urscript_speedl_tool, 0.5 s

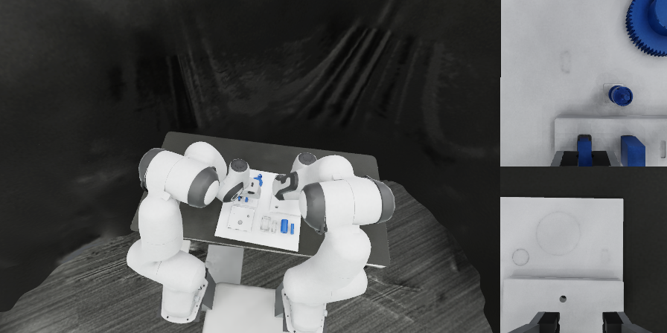R 233 1120 566, -1 100 2, 99 1 -16, 30. L -28 1170 559, -1 100 0, 98 1 -18, 8. Camera 1215, 2 85 53, 100 -2 0

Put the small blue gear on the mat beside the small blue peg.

speedl(in_tool([0.108, -0.217, 0.012, 0.00, 0.00, 0.01]), a=5) # right
rq_move(157) # right
speedl(in_tool([-0.076, -0.187, 0.016, 0.00, 0.00, 0.00]), a=5) # left
rq_move(255) # left
